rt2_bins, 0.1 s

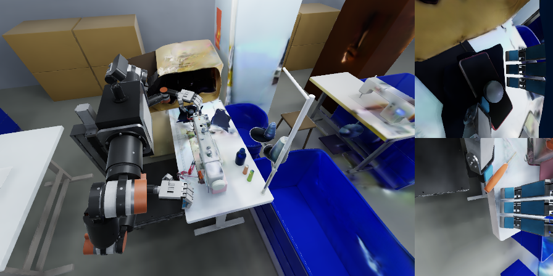R 189 -300 14, 0 -7 -100, -68 73 -5, 31, tips -99 -65 137, -98 -110 135, -70 -123 129, -45 -139 126. L 388 436 54, 12 9 -99, 99 -6 11, 60, tips -101 59 139, -111 134 142, -82 147 140, -52 158 135. Camera 230 -777 1038, 16 65 -74, 97 -24 0

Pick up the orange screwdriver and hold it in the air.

0 128 128 127 128 128 128 217 128 128 128 129 129 127 129 129 127 129 129 127 128 128 128 128 128 128 146 128 128 128 128 128 128 128 128 128 128 128 128
